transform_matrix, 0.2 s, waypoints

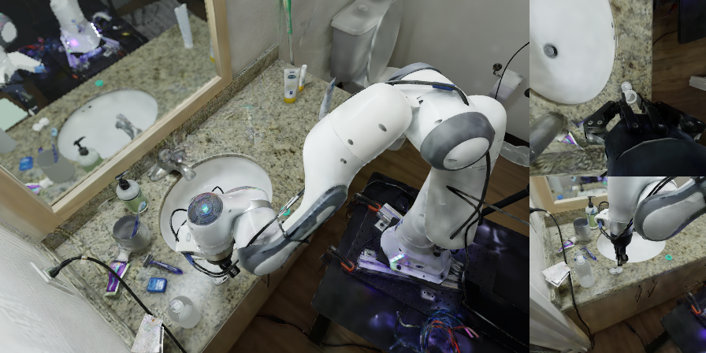R 444 377 81, 0 1 -100, -96 30 0, 30. Camera 209 555 974, 27 -46 -85, -87 -50 0
matrix: -0.295 -0.955 0.004 0.444 -0.955 0.295 0.007 0.377 -0.008 -0.002 -1.000 0.081; gripper: 0.030

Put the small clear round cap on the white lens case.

matrix: -0.299 -0.954 -0.002 0.447 -0.954 0.299 -0.002 0.387 0.003 0.001 -1.000 0.078; gripper: 0.000
